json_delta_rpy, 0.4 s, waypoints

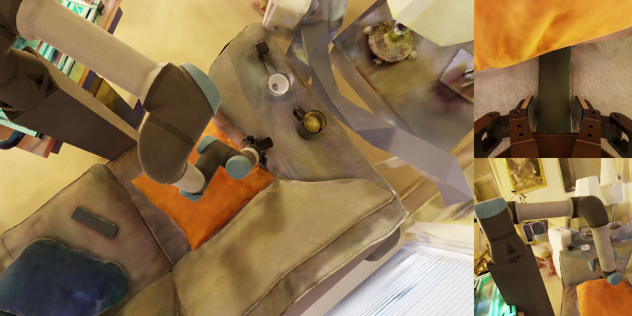R 429 463 111, -14 50 -86, -97 9 21, 46. Camera 571 236 1350, -13 10 -99, 61 79 0

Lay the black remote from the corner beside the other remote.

{"arm": {"position": {"x": -0.1, "y": -11.6, "z": 99.3}, "rotation": {"roll": 8.1, "pitch": 0.7, "yaw": -0.4}, "grip": 0.07}}
